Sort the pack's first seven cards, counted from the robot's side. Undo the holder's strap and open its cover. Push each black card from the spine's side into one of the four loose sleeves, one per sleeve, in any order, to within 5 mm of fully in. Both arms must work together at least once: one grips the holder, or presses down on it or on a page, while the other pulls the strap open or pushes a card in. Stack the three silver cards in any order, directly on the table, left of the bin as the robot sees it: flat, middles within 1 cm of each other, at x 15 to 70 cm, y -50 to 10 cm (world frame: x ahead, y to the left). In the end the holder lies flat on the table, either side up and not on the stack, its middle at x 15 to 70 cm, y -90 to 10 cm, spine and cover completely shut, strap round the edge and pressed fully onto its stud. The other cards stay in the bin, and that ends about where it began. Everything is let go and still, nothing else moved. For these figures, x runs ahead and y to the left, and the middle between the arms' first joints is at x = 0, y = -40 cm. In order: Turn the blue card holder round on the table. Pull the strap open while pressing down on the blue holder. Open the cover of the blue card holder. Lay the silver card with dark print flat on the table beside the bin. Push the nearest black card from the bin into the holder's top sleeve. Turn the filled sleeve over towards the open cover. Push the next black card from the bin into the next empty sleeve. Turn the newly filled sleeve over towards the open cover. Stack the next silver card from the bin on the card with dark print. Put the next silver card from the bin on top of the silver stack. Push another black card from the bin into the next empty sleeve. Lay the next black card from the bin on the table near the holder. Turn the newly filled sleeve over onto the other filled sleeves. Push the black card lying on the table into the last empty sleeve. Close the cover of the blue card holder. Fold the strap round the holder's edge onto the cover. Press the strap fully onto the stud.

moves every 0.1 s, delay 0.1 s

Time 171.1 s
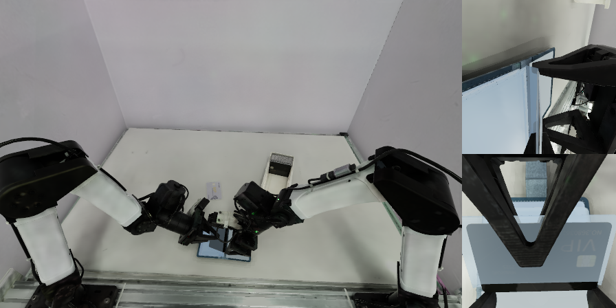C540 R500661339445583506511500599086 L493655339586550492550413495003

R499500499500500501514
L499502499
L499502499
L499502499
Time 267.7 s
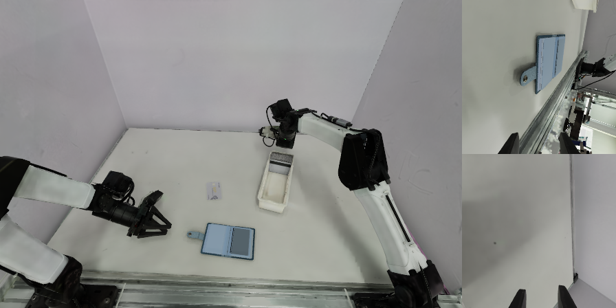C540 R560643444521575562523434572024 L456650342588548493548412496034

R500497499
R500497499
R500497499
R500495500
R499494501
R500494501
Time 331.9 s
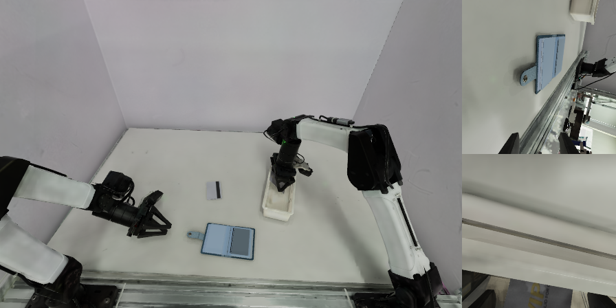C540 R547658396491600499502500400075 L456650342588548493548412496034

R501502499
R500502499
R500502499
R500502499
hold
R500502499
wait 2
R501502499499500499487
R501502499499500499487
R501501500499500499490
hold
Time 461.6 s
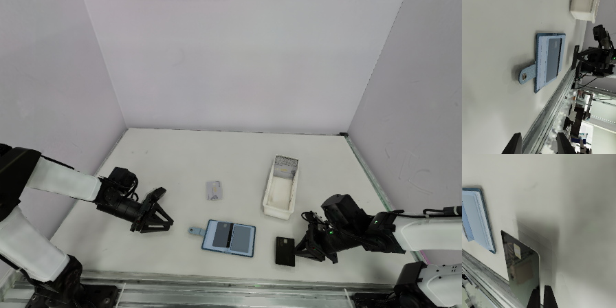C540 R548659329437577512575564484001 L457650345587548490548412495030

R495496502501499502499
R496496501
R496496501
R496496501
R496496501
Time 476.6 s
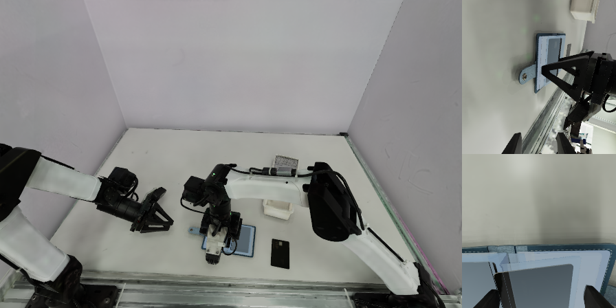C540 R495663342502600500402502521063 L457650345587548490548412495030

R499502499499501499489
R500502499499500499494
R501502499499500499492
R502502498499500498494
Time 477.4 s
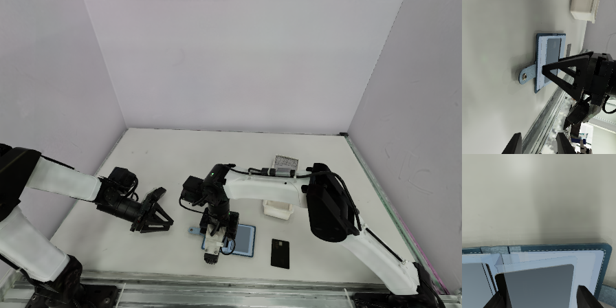C540 R494663342502600500402502521056 L457650345587548490548412495030

R502502498
R502502499
R502502499
R502502498
R502502499
R502502499
R502502499
R502502499
R502502499
R502502499
R502502499
R501499499
R501497499
R497497499
R494497500
R495495500501500506500
R495494500503500514500
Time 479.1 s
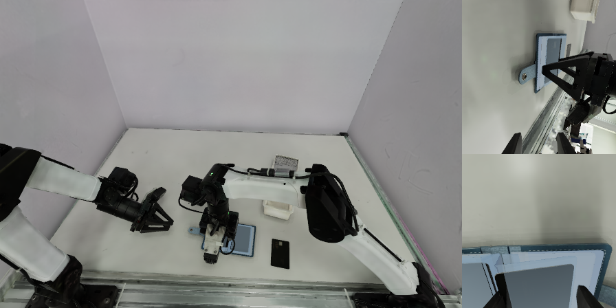C540 R495663342502600500402502521056 L457650345587548490548412495030

R496494500504500521500
R493491501504500525500
R490489502504499528500
R490488503503499528500
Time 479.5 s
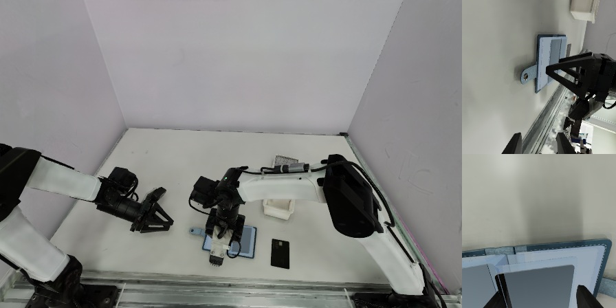C540 R496662342486599504403485521056 L457650345587548490548412495030

R490488502503499529500
R490488502503498528500
R491487501503498528500
R491487501503498528500
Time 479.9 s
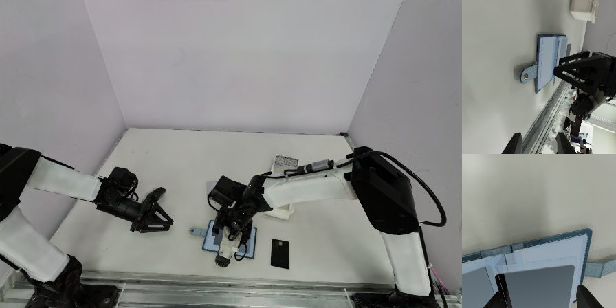C540 R496661341460591509411459520056 L457650345587548490548412495030

R491488501502498521500
R490489501501498514500
R490491501500498508500
R492492502499498506500
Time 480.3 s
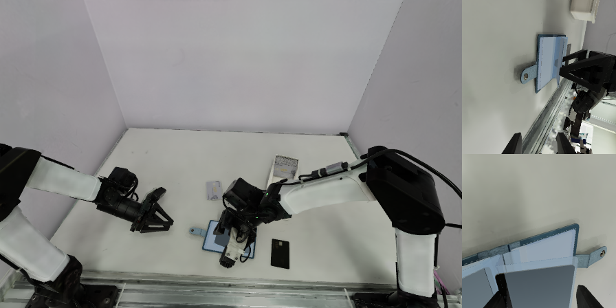C540 R497660341451587511415450519056 L457650345587548490548412495030

R492492502500498506500
R492492501500498506500
R492492501500498506500
R492492502500498506500
R492492502500498506500 L513507504500501500486
R492492502500498506500 L526513509500502500486
R492492502500498506500 L534517512500503500490
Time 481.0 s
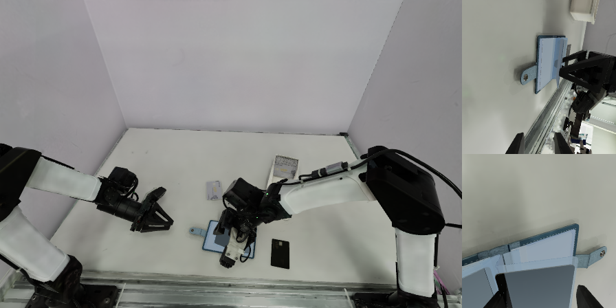C540 R497660341451587510415450519056 L459651345587548490547412495017

R492492502500498506500 L540520515500503500489
R492492502500498506500 L541517523503502499489
R492492502500498506500 L541514527505501499494
R492492501500498506500 L543510521505500498496
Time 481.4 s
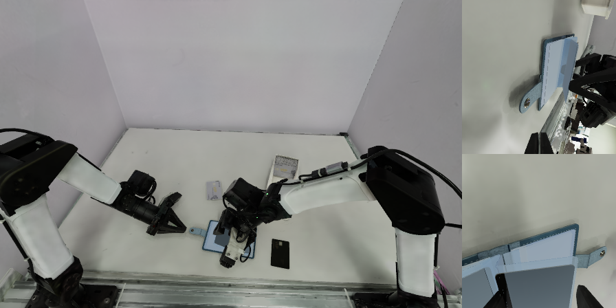C540 R497660341451587510416450519056 L470658347586548483548412496001

R492492502500498506500 L542507513504499499500
R492492502500499506500 L540504508504498499500
R492492502500499506500 L534503508503498499500
R492492502500498506500 L529501509503497499500
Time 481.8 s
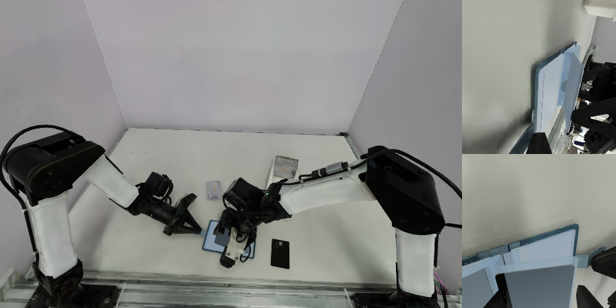C540 R497660341451587510416450519056 L481661347586548481548413494000

R492492502500499506500 L525500509503497499500
R492492502500499506500 L522500507503497499500
R492492502500499506500 L520500506503498499500
R492492502500499506500 L518500506503498499500
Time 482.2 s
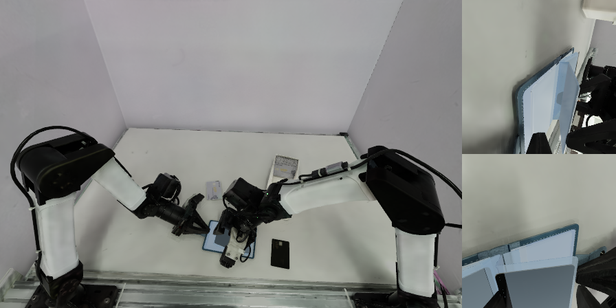C540 R497660341451587510416450519056 L486662347586548483548413494000

R492492502500499506500 L517500506503498499500
R492492502500499506500 L516499505503498499500
R492492502500499506500 L516500504
R492492502500499506500 L514500505
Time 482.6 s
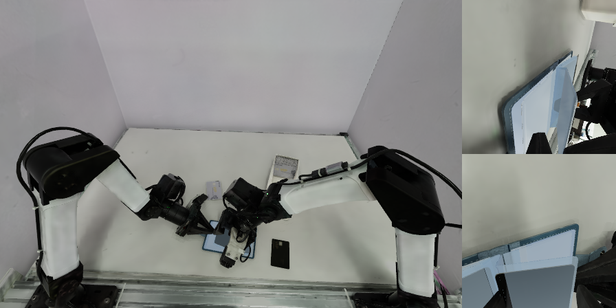C540 R497660341451587510416450519056 L489662347586549483548413494000

R492492502500499506500 L512500505
R492492502500499506500 L509499506
R492492502500499506500 L507499505
R492492502500499506500 L507499505
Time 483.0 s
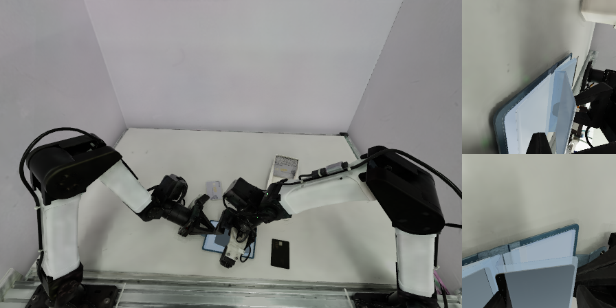C540 R497660341451587510416450519056 L490662347586549484548413494000

R492492502500499506500 L507499504
R492492502500499506500 L506499504
R492492502500499506500 L504500502
R492492502500499506500 L503500502
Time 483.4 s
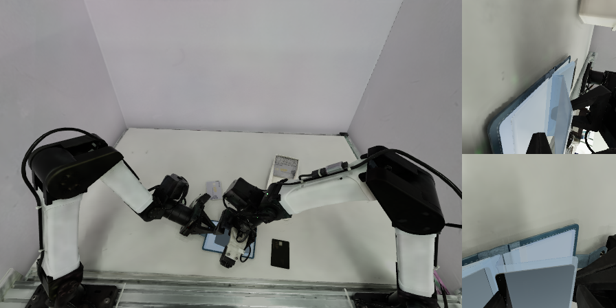C540 R497660341451587510416450519056 L491662348586549485548413494000

R492492502500499506500 L503499502
R492492502500499506500 L503499501
R492492502500499506500 L503497501
R492492502500499506500 L503494501
R492490502500499506500 L503494501
R492488502500499506500 L503494501
R492488502500499506516 L503494501
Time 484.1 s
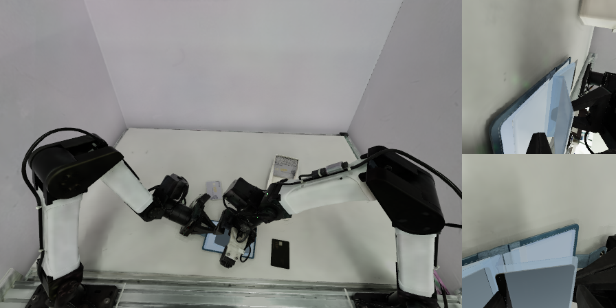C540 R497660341451587510416450519056 L491662348586549485548413494000

R492488502500499506516 L503495501
R493488502500499505513 L502495501
R495490503501499504500 L499496500
R497490503500500503500 L499496500
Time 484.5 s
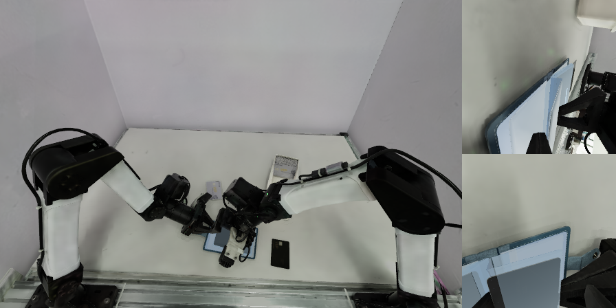C540 R495659341449585509417448519070 L492661348586548485548413493000

R497491502500499503500 L499497500
R496491502500499503500 L499497500
R496491500500499503500 L498498500
R498487500501499503500 L498499499
R499483500 L498501499
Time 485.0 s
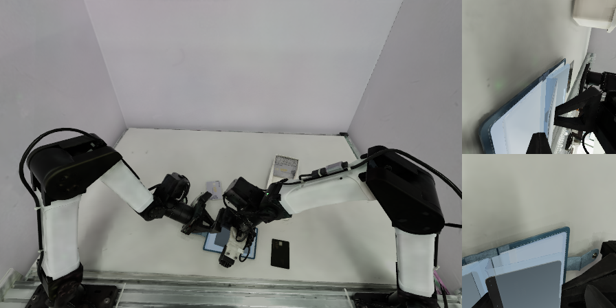C540 R495659341448585508417448519070 L492660349587548486547412492000

R503477500 L498502498
R506470501502500502500 L498502498
R514460501503500503500 L498502498
R520452502504501504500 L499502497
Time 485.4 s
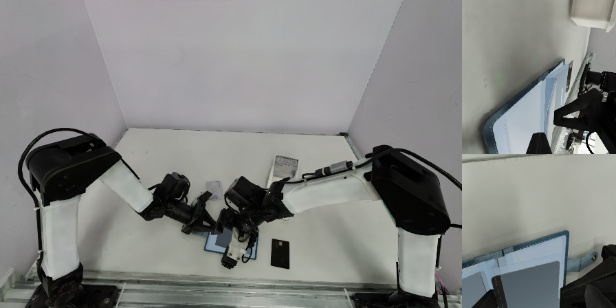C540 R498657338450586505416450520071 L492660349587548486547412492000

R515458505505501504500 L499502498
R519458506505501505500 L501501496
R523462506505501504500 L503500495
R525468504504501503500 L504499494
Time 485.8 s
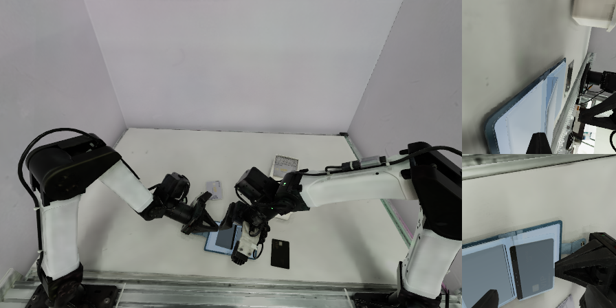C540 R507647337450586505416450520071 L492660348586548485547412492000

R522472505503508502500 L507497492
R516479505501515500500 L509496490
R516489504498522498505 L513495488
R518493505497527496505 L516494488
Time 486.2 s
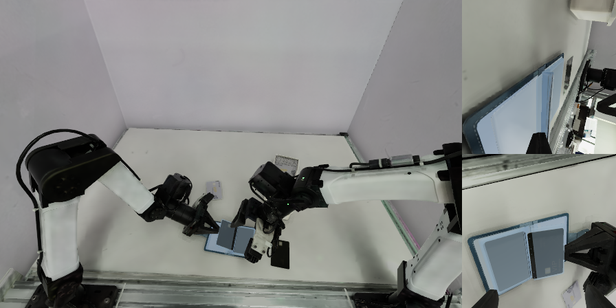C540 R513644336452587506417452528072 L495659345586548484548413491000

R519493506497530496505 L522494491499498502500
R518490506497531496500 L526493496500497503500
R517489505497531496500 L532493500501496506500
R518490505497531496500 L536493503502496509500
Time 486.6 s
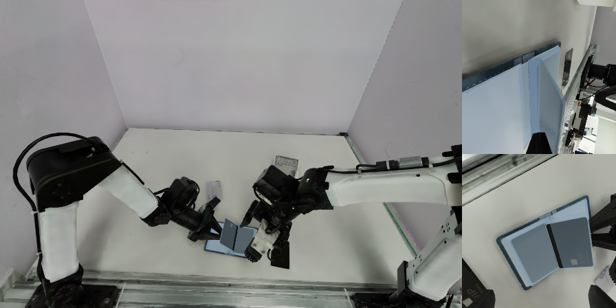C540 R520645335462592509425464555076 L503658341584551483550414490000

R518491504498531496505 L536498502502496513500
R518491504498531496505 L533504501501495515500
R519492504498531496505 L523510501500495513500
R519493504498531495500 L514516501498494511500
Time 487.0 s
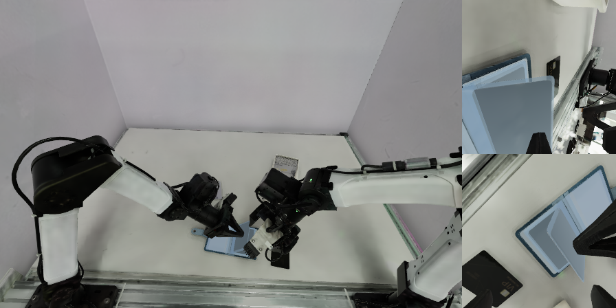C540 R526646333471595510437473573081 L514653340581557485555418485000

R520496504498531495500 L504514502497495509500
R520497504498531495500 L500506503496495507500
R518498504498529496500 L497486504497496503519
R517499504499528496500 L495469505498497499519
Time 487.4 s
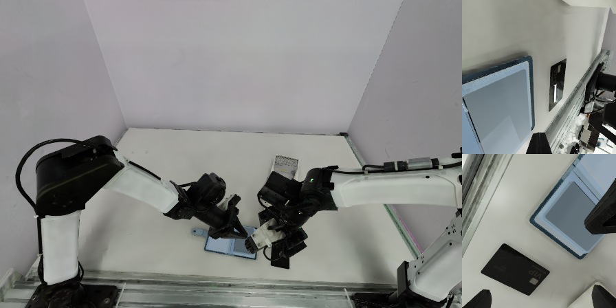C540 R532648332481598508457484589082 L513656340577562485561422488002

R513498506501523497500 L494464505499497497516
R512498507501522497506 L483468507499498496506
R511498507502520498506 L469482510498498497505
R512499507501521497505 L456496510496498498500
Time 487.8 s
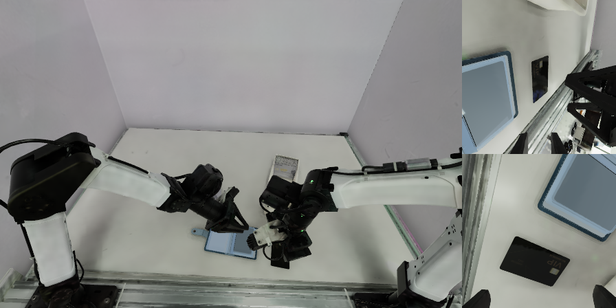C540 R537650330488599506474491596087 L511644341580559487557419487022

R508498509503516498500 L464504504496499500500
R508497510502516498500 L465503501497501499500
R509499510502517498500 L466499500498503497500
R511501509501519497500 L457499501498503497500
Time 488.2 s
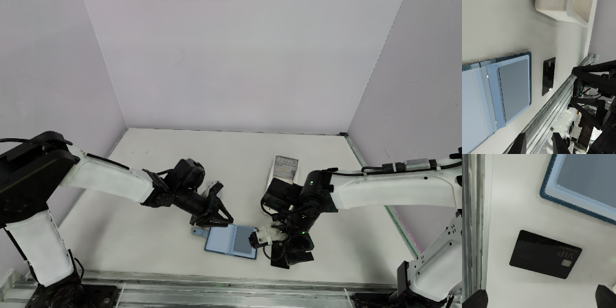C540 R539651329492600504487495599088 L499645344580558488557419490022

R509501509502515498500 L464499503498502497500
R509501508501515497500 L465499501498503497507
R509502508501516497500 L464501498498504497507
R511503507500518497500 L455502498497503497505
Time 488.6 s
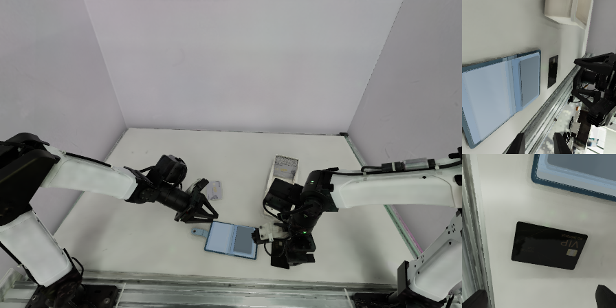C540 R543652329496600501502499600088 L486643347582556489555417491029

R508503507500515497500 L465502498497503498500
R507512506500513497505 L466506496497504497500
R504519507501511498505 L466512494497505496500
R504525507502510498500 L460517495496504496500
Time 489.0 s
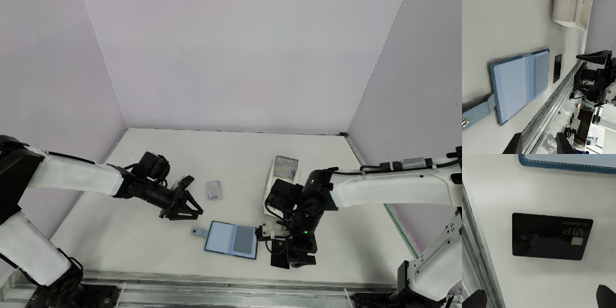C540 R547655327500600497512503599093 L476643349583554489553416490029

R500521510503508500500 L466515496496503496500
R494510513505506502500 L473513493496505496500
R491502515506504504500 L478513490495505496500
R491499514506503504500 L478514491494504496500
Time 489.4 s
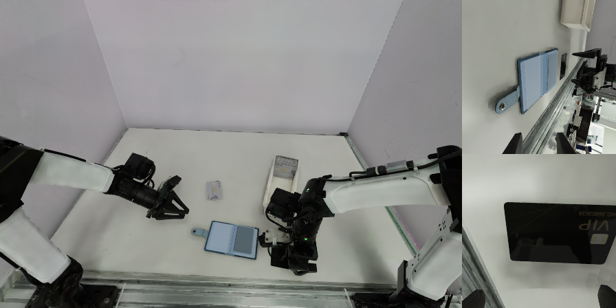C540 R549660327502600495517504598093 L465646352585552490551415489029

R492499513506502503500 L481512492494503496500
R494499513506502502500 L485510491494503496500
R494499513506502502500 L488508492495503497500
R495499512505502502500 L490506493495503497500
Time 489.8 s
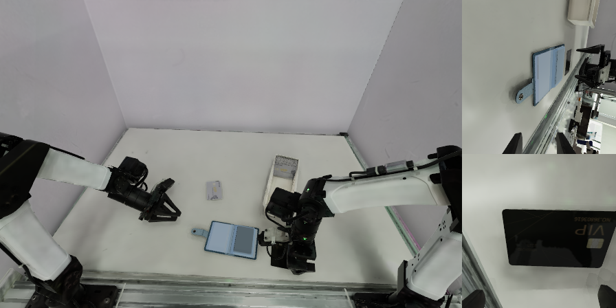C540 R548660327501600496518504598093 L461649351585551488550414489029

R496499510504501501500 L491505495495502497500
R498499507503500500500 L492504496495502496500
R499499504 L492502498495501496500
R499499502 L495500499496501496500
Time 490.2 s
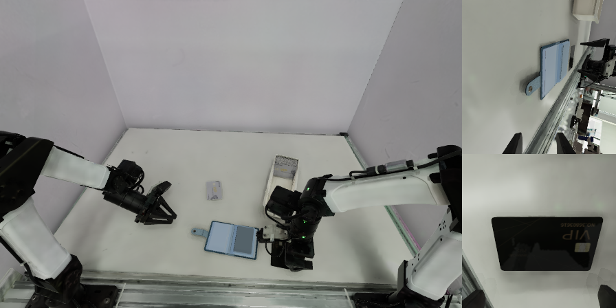C540 R547660329500600499519501598093 L457651350585551487550414489029

R498499501 L498499499496500496500
R498499501 L500499499496500496500
R498498500 L501499499496500496500
R497498500 L501499499495500497500
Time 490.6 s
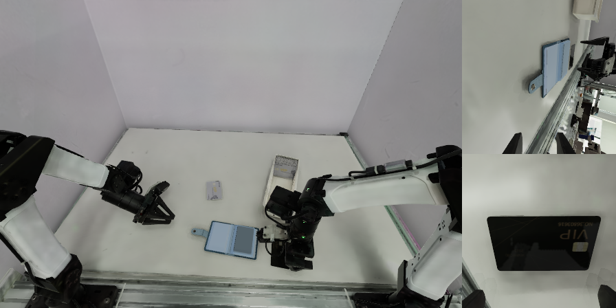C540 R548660329501600499519501598093 L457651350585550486549414489029

R497497501 L501499499495500497500
R497498500 L500499500496500497500
R498498500 L500498500497500498500
hold
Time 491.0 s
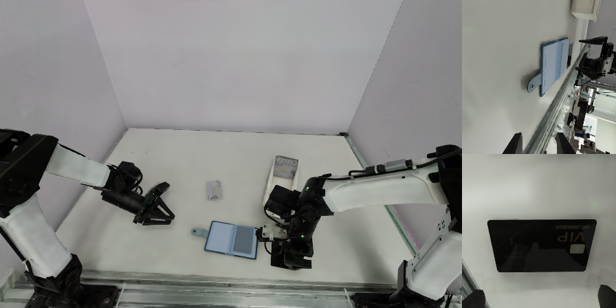C540 R547660330500600500519500598093 L457651350587548485547412492029

hold
hold
hold
hold
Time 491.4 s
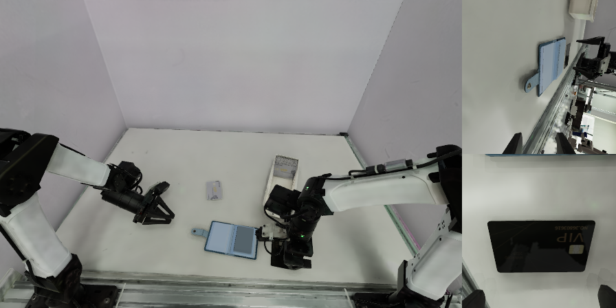C540 R547660330500600500519500598093 L457650350587547485547412492029

hold
R499505501
R498508501
R497510502
R497510502
R497508502
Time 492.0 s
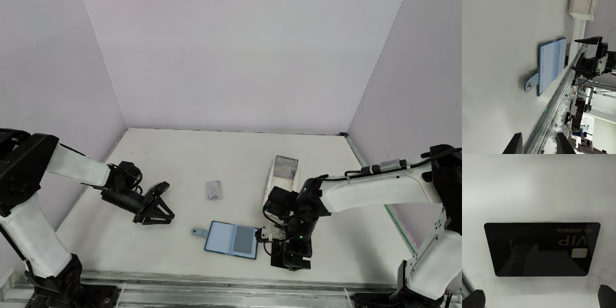C540 R546662330501600499519501598093 L457650350587547485547412492029

R498507501
R499507501
R500508500
R502509499
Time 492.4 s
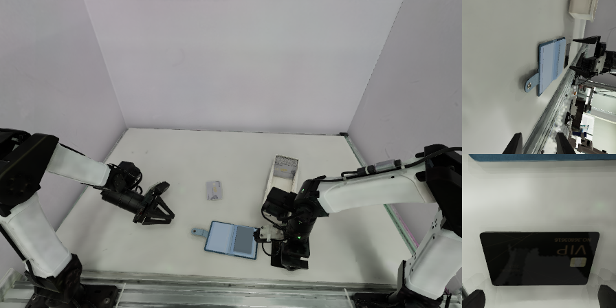C540 R545663331500600500519500598093 L457650350587547485547412492029

R503510498
R504509498
R505508497
R506507496
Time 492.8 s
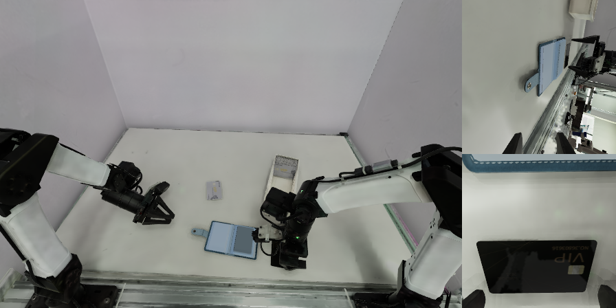C540 R544664331499600500519500598093 L457650350587547485547412492029

R507507496
R507507496
R507507496
R507506496
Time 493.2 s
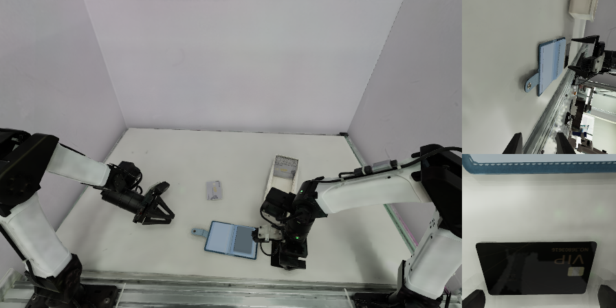C540 R545664331499600500519500598093 L457650350587547485547412492029

R505505496
R502502498
hold
R501501500500501500493
